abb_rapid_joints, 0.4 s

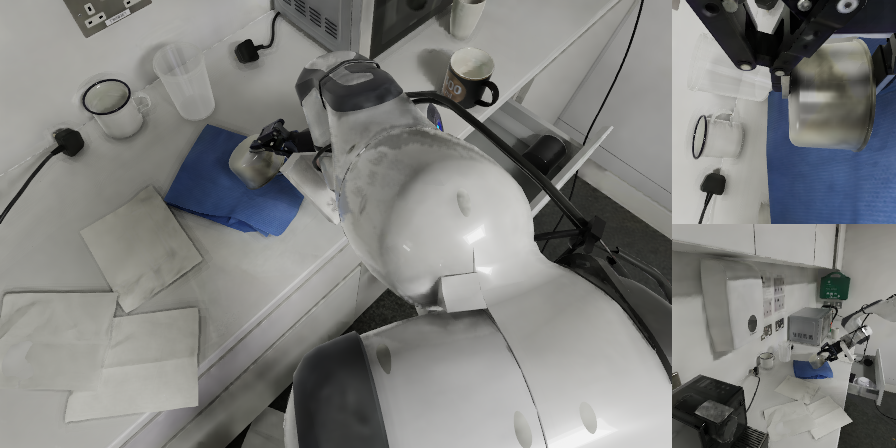R joints -17 15 -2 -121 82 134 -31, 653 -87 79, 62 54 -57, -44 -37 -82, 58. Camera 173 38 741, 40 -23 -89, -49 -87 0
MoveAbsJ [-17.2,14.6,-1.5,-121.3,82.2,133.8,-31.5], vmax, fine, tool0;
g_MoveTo 58.2;

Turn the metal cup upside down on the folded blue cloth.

MoveAbsJ [-17.2,14.1,-1.5,-121.7,82.1,133.9,-31.1], vmax, fine, tool0;
g_MoveTo 18.9;
